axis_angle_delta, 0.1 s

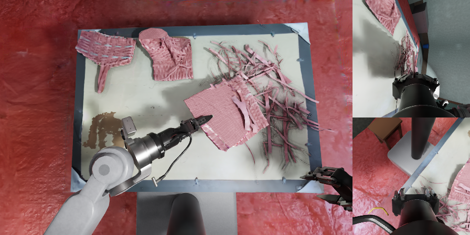R 180 -329 151, -16 20 -97, 76 65 0, 60. L 369 -72 136, 44 -81 -39, 20 -33 92, 4. Camera 300 1 698, 12 4 -99, 0 -100 -5

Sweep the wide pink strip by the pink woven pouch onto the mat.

right position: 0.0 0.0 0.0; rotation: 0.40 -0.92 0.02 0.1; gripper: 6.0
left position: 1.1 -2.6 4.6; rotation: 0.91 0.41 -0.08 11.7; gripper: 0.0
